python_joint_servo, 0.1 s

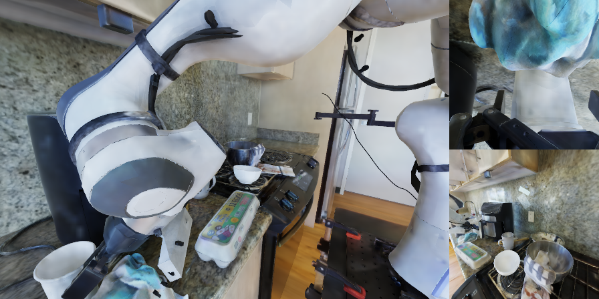R joints 55 41 -13 -97 141 182 -129, 574 441 77, 56 38 -73, -57 82 -1, 89. Camera 218 524 385, 53 -81 -26, -84 -55 1
arm.servo_j([0.959, 0.709, -0.220, -1.694, 2.458, 3.181, -2.255])
arm.gripper.move(0.089)

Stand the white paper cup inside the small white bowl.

arm.servo_j([0.932, 0.776, -0.204, -1.614, 2.440, 3.170, -2.237])
